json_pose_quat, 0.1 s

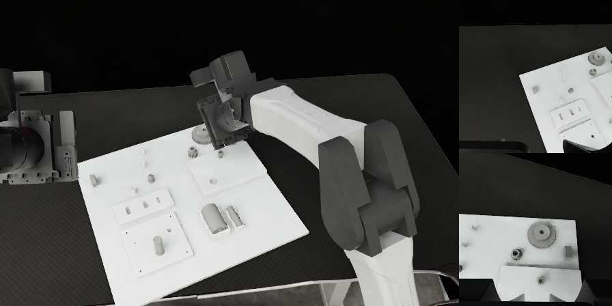R 516 -26 87, 61 28 -74, 42 -91 1, 31. L 341 255 213, 74 0 -68, -1 -100 0, 74. Camera -114 1 711, 69 -4 -72, -6 -100 0
{"right": {"position": [0.516, -0.026, 0.087], "rotation": [0.073, -0.910, -0.203, -0.354], "gripper": 0.031}, "left": {"position": [0.341, 0.255, 0.213], "rotation": [0.001, -0.916, 0.003, -0.402], "gripper": 0.074}}

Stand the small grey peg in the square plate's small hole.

{"right": {"position": [0.516, -0.032, 0.067], "rotation": [0.063, -0.922, -0.188, -0.333], "gripper": 0.032}}
